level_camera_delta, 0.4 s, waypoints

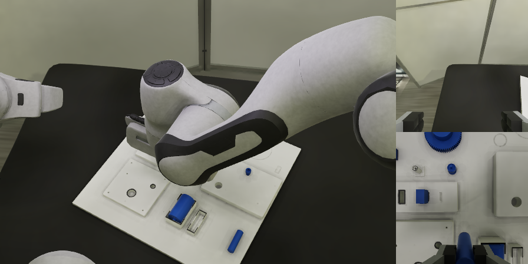R -52 869 577, 2 100 0, 87 -2 -49, 15. L -359 746 678, 7 71 70, 100 0 -9, 76. Camera 955, 0 79 61, 100 0 0

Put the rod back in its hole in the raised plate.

R575496495501501503485 L500500500500500500502
